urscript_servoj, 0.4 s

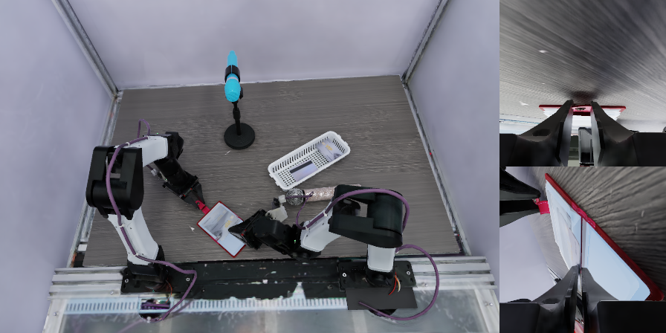R joints 74 104 29 41 22 104, 135 88 23, 55 65 -52, -34 -40 -86, 2. L joints -7 106 60 -56 15 -53, 230 206 14, -23 -25 -94, 75 -67 -1, 19. Camera -196 -2 953, 51 4 -86, -1 -100 -5
servoj([1.2984, 1.8125, 0.5125, 0.7128, 0.3820, 1.8078]) # right
rq_move(248) # right
servoj([-0.1148, 1.8562, 1.0494, -0.9687, 0.2646, -0.9263]) # left
rq_move(200) # left

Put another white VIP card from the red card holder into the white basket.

servoj([1.3707, 1.6567, 0.3808, 0.6609, 0.4465, 1.8515]) # right
rq_move(255) # right
rq_move(255) # left
